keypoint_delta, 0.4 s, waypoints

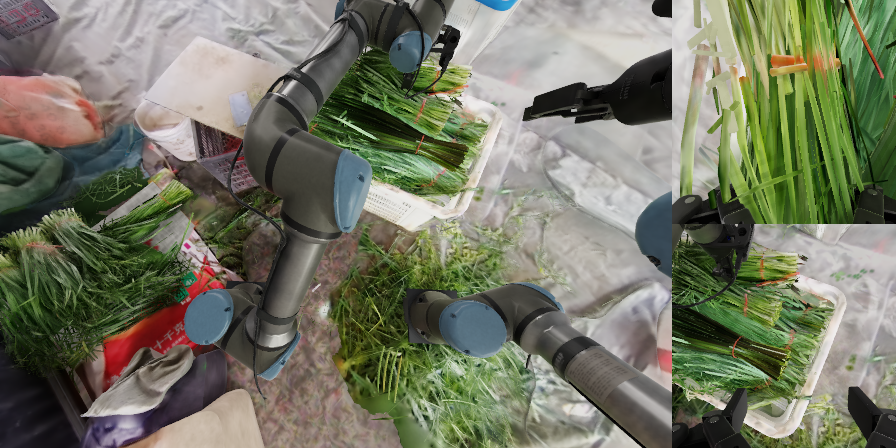R 372 313 286, 0 86 50, 100 2 -5, 87. L 230 559 669, 8 96 26, -28 28 -92, 72. Camera 942, -1 96 28, 100 2 0

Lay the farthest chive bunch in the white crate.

R500500500496500500505500500 L499506501512488536489511461
